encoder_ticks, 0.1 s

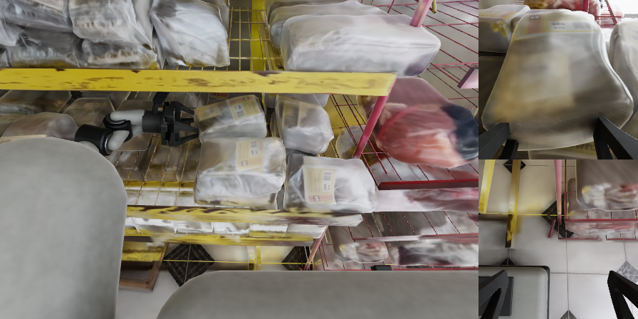R joints 59 67 5 -127 45 7 19, 236 -281 -216, 62 0 -79, 1 -100 0, 89. L joints -14 46 -9 -91 36 -3 -78, 553 168 117, 14 -97 -19, -99 -14 -1, 60. Torso joints 644. Base. Camera 64 61 505, 69 0 -73, 0 -100 0
2724,2808,2105,603,2561,2127,2270,89,1891,2567,1950,1015,2460,2018,1162,60,644,0,0,2048

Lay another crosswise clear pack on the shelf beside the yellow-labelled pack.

2724,2808,2105,603,2561,2127,2270,89,1961,2622,1991,946,2513,2018,1253,20,644,0,0,2048
